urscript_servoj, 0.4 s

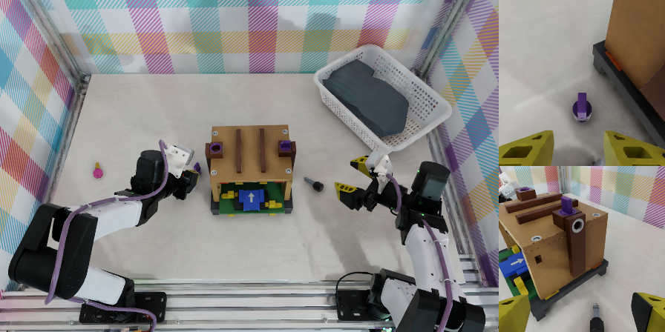R joints -18 54 23 0 -67 -29, 262 -229 189, 60 77 -22, 79 -62 0, 68. L joints -18 84 29 17 8 7, 344 171 73, 70 -37 -62, -47 -88 0, 34. Camera -159 -6 967, 50 1 -87, -1 -100 -1
servoj([-0.3125, 0.9481, 0.3981, -0.0086, -1.1653, -0.5113]) # right
rq_move(68) # right
servoj([-0.3103, 1.4650, 0.4990, 0.2994, 0.1418, 0.1224]) # left
rq_move(163) # left

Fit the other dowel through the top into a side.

servoj([-0.3140, 0.9561, 0.4026, -0.0173, -1.1890, -0.5314]) # right
rq_move(65) # right
servoj([-0.3117, 1.4660, 0.4953, 0.2988, 0.1436, 0.1222]) # left
rq_move(164) # left
